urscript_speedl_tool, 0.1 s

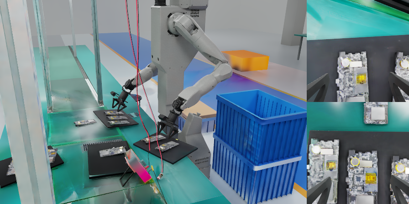R -288 785 2001, -52 79 -32, -52 1 86, 89. L 66 796 1577, -45 79 -42, -68 0 74, 90. Base. Camera 895, 0 34 94, 100 0 0

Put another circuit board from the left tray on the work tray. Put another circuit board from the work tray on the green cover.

speedl(in_tool([-0.007, 0.123, 0.070, -0.22, 0.04, 0.03]), a=5) # right
rq_move(1) # right
speedl(in_tool([-0.059, -0.037, 0.036, 0.06, -0.04, -0.05]), a=5) # left
rq_move(1) # left
set_base([0.000, 0.000, 0.00])
